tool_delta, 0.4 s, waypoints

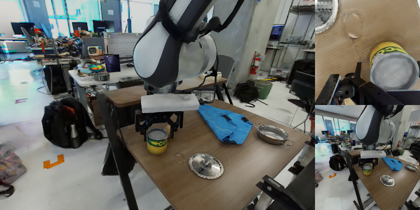R 13 316 424, 1 100 -1, -98 1 -19, 79. Camera 355, 1 42 91, 100 -3 0

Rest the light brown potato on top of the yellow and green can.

R491487454501501503506
